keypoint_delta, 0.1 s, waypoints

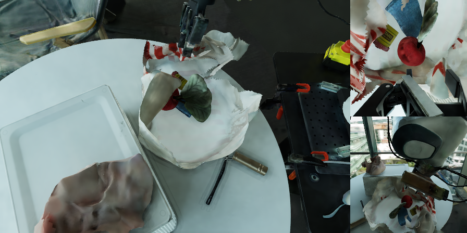R 24 430 417, -24 88 -41, 17 -38 -91, 52. Camera 621, 0 89 46, 100 0 0

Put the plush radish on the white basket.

R523535507547503473504490489
